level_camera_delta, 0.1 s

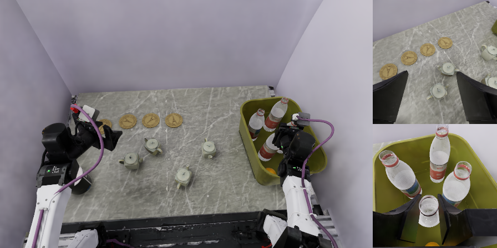R 376 738 478, 15 25 96, 99 1 -16, 28. L -271 643 430, 43 24 87, 90 -2 -44, 85. Camera 955, 0 82 57, 100 0 0

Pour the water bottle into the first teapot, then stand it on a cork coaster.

R499489497504500499494 L500500500
